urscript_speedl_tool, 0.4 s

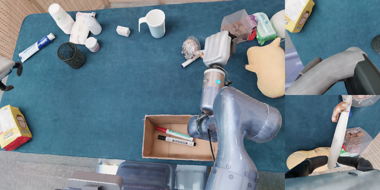R 158 702 356, 38 88 29, -16 -25 96, 17, tips -11 101 111, -31 118 141, -34 76 91, -46 75 79, -60 76 58. L -570 619 267, -4 100 -9, 35 10 93, 38, tips 3 93 118, 20 133 139, 25 79 87, 42 76 78, 55 79 64. Camera 859, -18 94 29, 98 18 0

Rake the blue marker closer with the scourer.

speedl(in_tool([-0.024, -0.010, -0.065, 0.01, 0.00, -0.01]), a=5) # right
rq_move(255) # right
set_thumb([0.000, 0.000, 0.000]) # right
set_index([0.000, 0.000, 0.000]) # right
set_middle([0.000, 0.000, 0.000]) # right
set_ring([0.000, 0.000, 0.000]) # right
set_little([0.000, 0.000, 0.000]) # right
speedl(in_tool([0.000, 0.000, 0.000, 0.00, 0.00, 0.00]), a=5) # left
rq_move(147) # left
set_thumb([0.000, 0.000, 0.000]) # left
set_index([0.000, 0.000, 0.000]) # left
set_middle([0.000, 0.000, 0.000]) # left
set_ring([0.000, 0.000, 0.000]) # left
set_little([0.000, 0.000, 0.000]) # left
